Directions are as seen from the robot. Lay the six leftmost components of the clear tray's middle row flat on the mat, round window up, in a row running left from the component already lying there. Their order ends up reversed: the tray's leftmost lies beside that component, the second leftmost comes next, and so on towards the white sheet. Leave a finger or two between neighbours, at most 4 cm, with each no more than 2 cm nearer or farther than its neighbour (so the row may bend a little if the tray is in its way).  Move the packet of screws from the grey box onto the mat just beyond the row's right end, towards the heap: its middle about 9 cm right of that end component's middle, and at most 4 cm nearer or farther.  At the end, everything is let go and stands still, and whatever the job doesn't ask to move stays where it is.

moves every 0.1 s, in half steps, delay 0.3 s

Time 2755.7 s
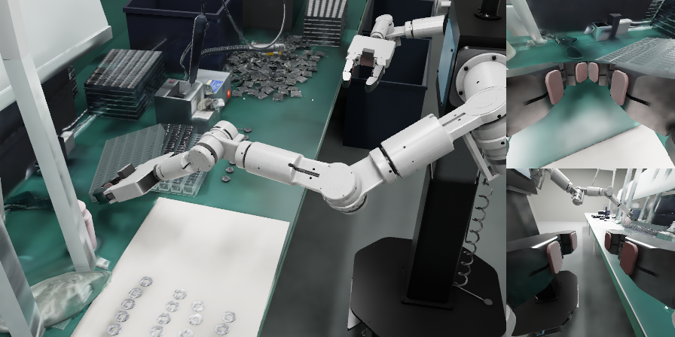C536 R592763733463514408407500537069e709742811 L394777603431556545555500584014e548714526 E500528

L494498503
hold
hold
hold
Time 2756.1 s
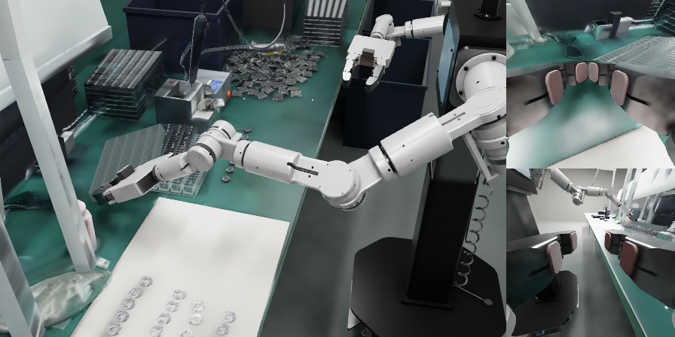C536 R592763733463514408407500537069e709742811 L394780603431558545555501583014e548714528 E500528

hold
L502504508
L505508515
L505504517
L503502518
L502500512
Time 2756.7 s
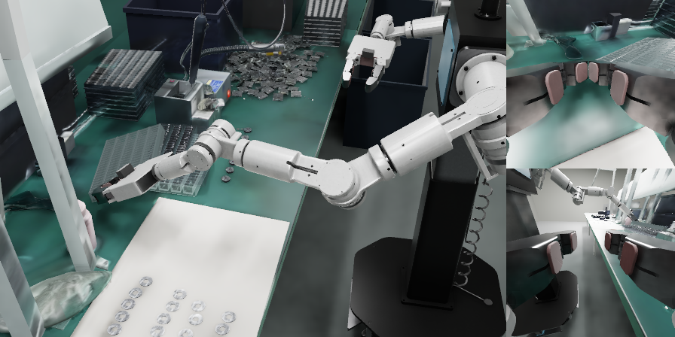C536 R592763733463514408407500537069e709742811 L394780604431557544555501584014e548714529 E500528

L502498510
L502500512
L500500512
L501498514
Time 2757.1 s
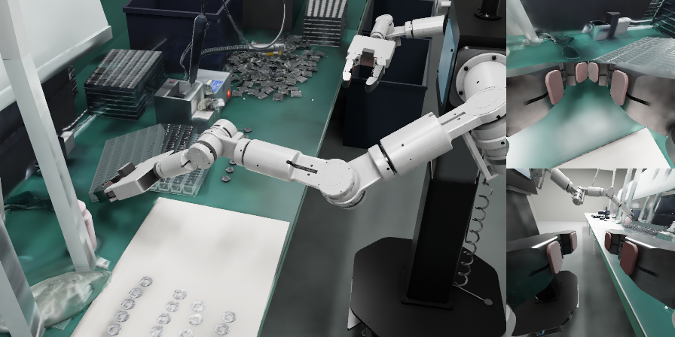C536 R592763733463514408407500537069e709742811 L394780607431557544555501584014e548715531 E500528

L500498508
L500500508
L500498510e503508514
L502500508e502508512
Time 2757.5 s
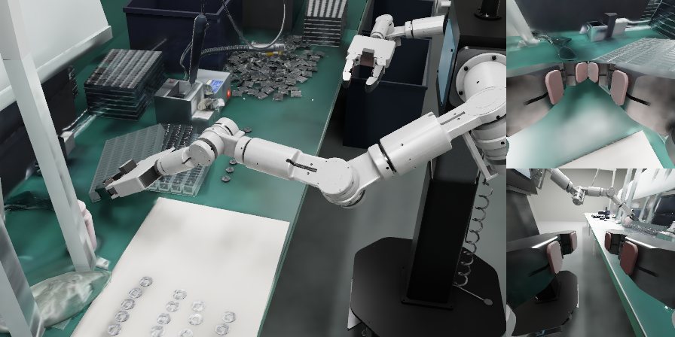C536 R592763733463514408407500537069e709742811 L395780610431557545555501583014e548715532 E500528

L502500510
L500500508
L500500508
L501498506
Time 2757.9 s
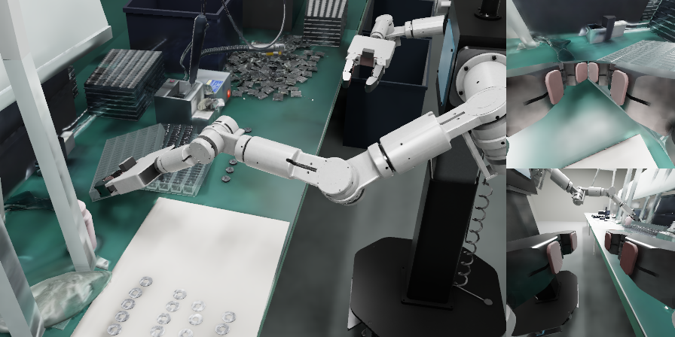C536 R592763733463514408407500537069e709742811 L394779612431557545555501583014e548716534 E500528

L501500504
L501500504
L501500504
L499500506
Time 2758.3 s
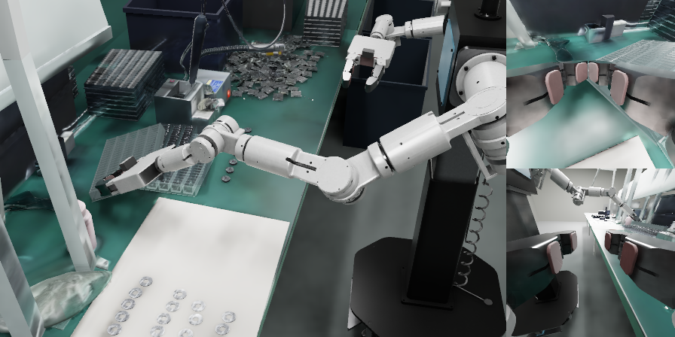C536 R591763733463514408407500537069e709742811 L394779613431557545555501584014e548716534 E500528

L499498506
L501498506
hold
L501500504e502506512
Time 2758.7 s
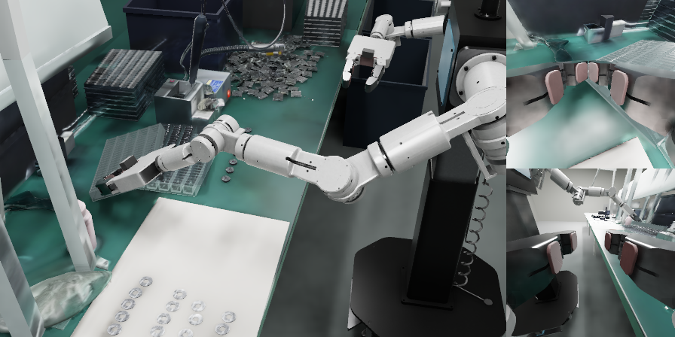C536 R591763733463514408407500537069e709742811 L394779614431557545555501583014e548716535 E500528

L499500506e503506514
L499498506
L501500506
L501500504
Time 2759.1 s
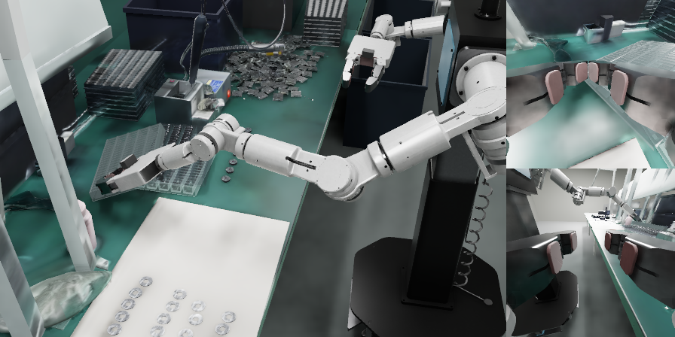C536 R591763733463514408407500537069e709742811 L395779615431557545555501583014e548716536 E500528

hold
hold
hold
hold
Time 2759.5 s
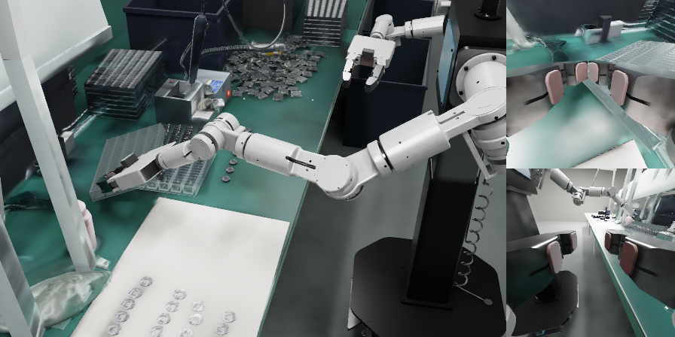C536 R591763733463514408407500537069e709742811 L395779616431557545555501583014e548716537 E500528

L499494494
L497490486
L500492478
L501496473
L500500469
L503502473
L505506475
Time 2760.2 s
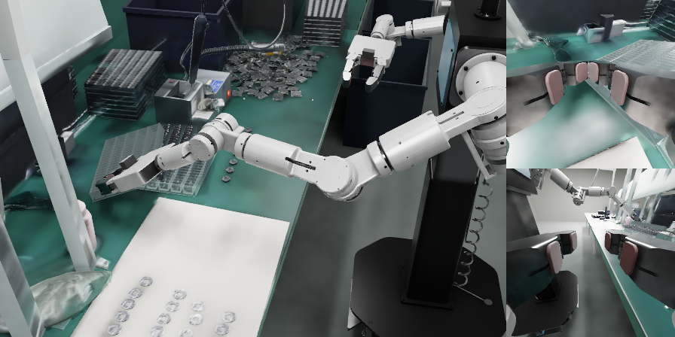C536 R592763733463514408407500537069e709742811 L394778613431557545555501583014e548717535 E500528

L508510478
L508512480
L506516491
L507520503
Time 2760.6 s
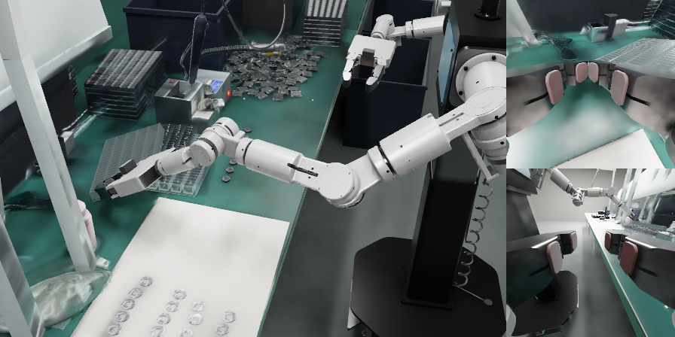C536 R592763733463514408407500537069e709742811 L396780607431557545555501583014e549719530 E500528

L505514505
L504504509
L503502516
L503500518
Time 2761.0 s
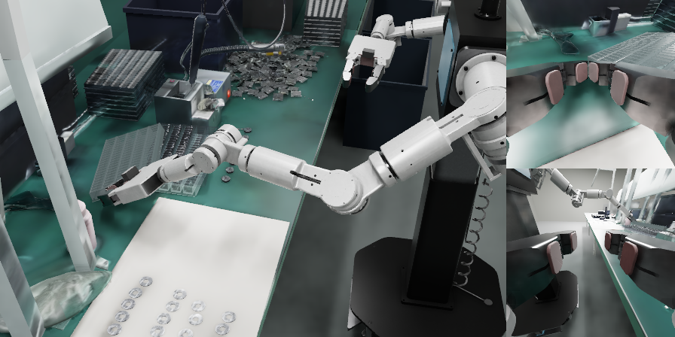C536 R592763733463514408407500537069e709742811 L397783606431557544555501584014e550721529 E500528

L503500518
L502500510
L502500508
L500498512
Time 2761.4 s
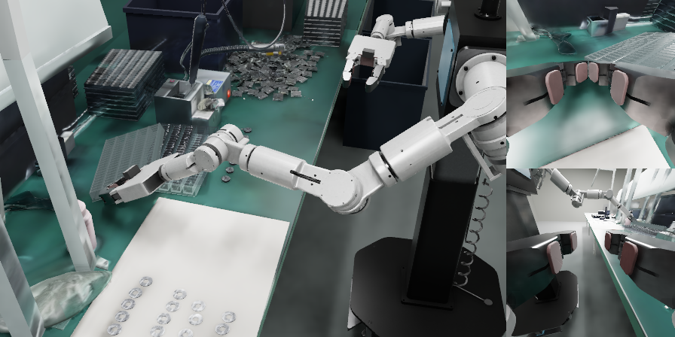C536 R592763733463514408407500537069e709742811 L397783609431557545555501584014e550721530 E500528

L502500510
L502498508
L500498508
L500500508
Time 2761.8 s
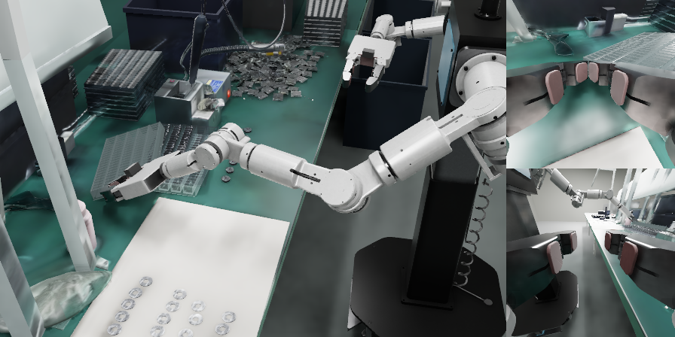C536 R592763733463514408407500537069e709742811 L398783611431557545555501584014e550722531 E500528

L500500510
L500498508
L500498508
L500498508
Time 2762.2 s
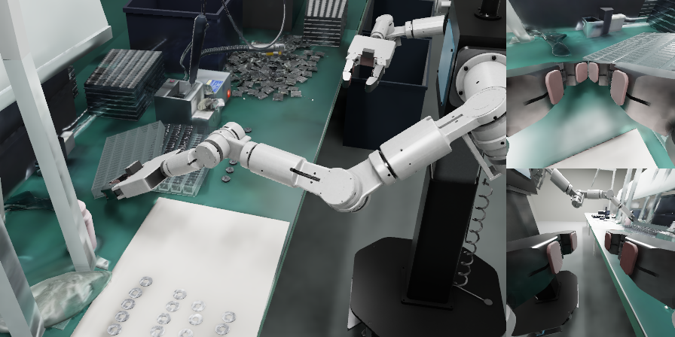C536 R592763733463514408407500537069e709742811 L398783613431557545555501583014e550722532 E500528

hold
L501500504
L501500504
L501498506
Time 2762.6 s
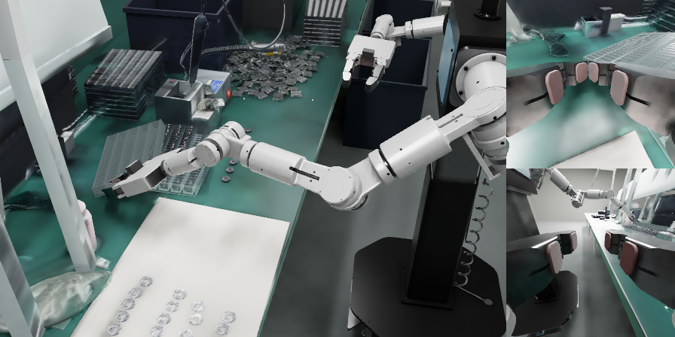C536 R592763733463514408407500537069e709742811 L398783615431557545555501583014e550722533 E500528

L499498506
L499500506
L501498504
L501500504
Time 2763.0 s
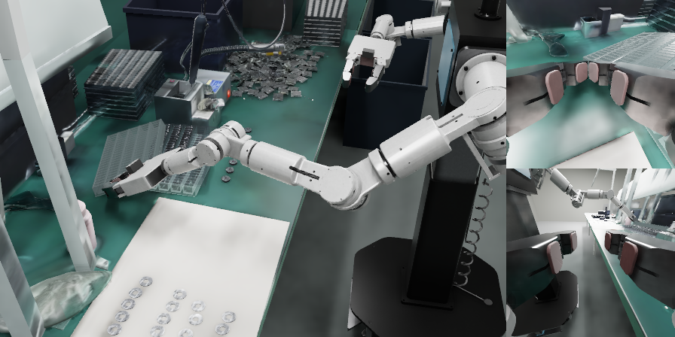C536 R592763733463514408407500537069e709742811 L398783616431557545555500583014e549722534 E500528

L501500504
L501498506
L499498506e502504512
L499498506e502504512
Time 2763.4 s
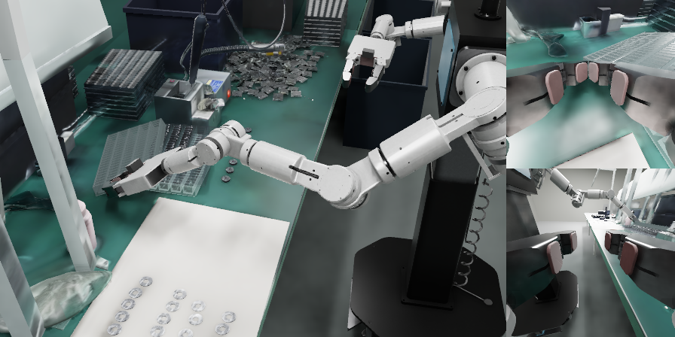C536 R592763733463514408407500537069e709742811 L398783616431557545555501583014e549722535 E500528

L501500504
hold
hold
hold
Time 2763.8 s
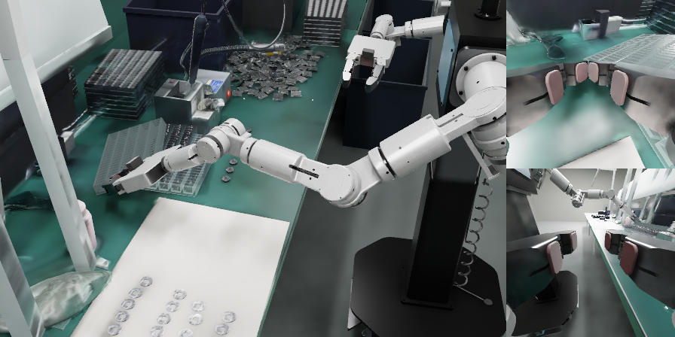C536 R592763733463514408407500537069e709742811 L398782618431557545555501583014e550722536 E500528

L501488494
L504478489
L503474485
L503474485
L503474485
L504476487
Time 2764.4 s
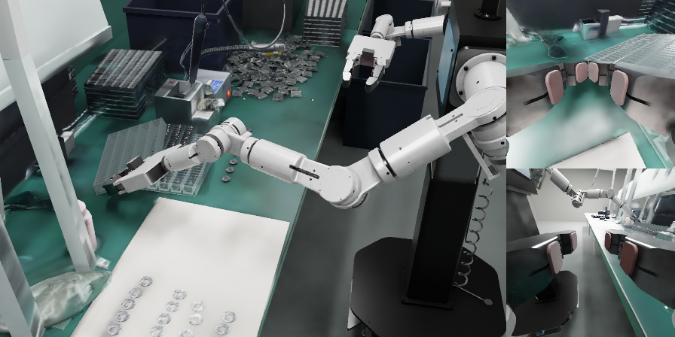C536 R592763733463514408407500537069e709742811 L399780616431557545555501583014e550722534 E500528

L505474493
L504472499
L504472501
L504470501
